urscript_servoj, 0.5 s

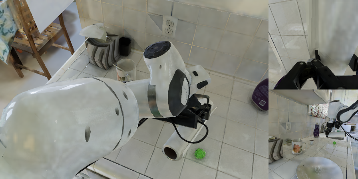R joints -5 12 -11 -116 -31 141 15, 614 -232 113, 16 -43 -89, 16 90 -40, 50. Camera 160 -187 760, 59 23 -77, 36 -93 0
servoj([-0.0938, 0.2076, -0.1859, -2.0243, -0.5442, 2.4609, 0.2685])
rq_move(108)

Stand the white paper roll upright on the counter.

servoj([-0.0466, 0.1715, -0.1558, -1.9962, -0.8580, 2.1975, -0.2760])
rq_move(223)
